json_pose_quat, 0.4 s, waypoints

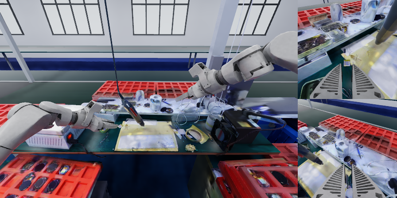R 589 -138 216, 58 40 -71, 57 -82 0, 19. L 579 229 46, 57 -48 -67, -66 -75 -3, 30. Base. Camera 42 23 539, 86 0 -51, 0 -100 0
{"right": {"position": [0.589, -0.138, 0.216], "rotation": [0.114, -0.882, -0.276, -0.365], "gripper": 0.019}, "left": {"position": [0.579, 0.229, 0.046], "rotation": [0.131, 0.853, -0.329, 0.384], "gripper": 0.030}, "base": [0.000, 0.000, 0.000]}

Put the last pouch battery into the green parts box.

{"right": {"gripper": 0.020}, "left": {"position": [0.589, 0.214, 0.029], "rotation": [0.134, 0.855, -0.328, 0.379], "gripper": 0.031}}
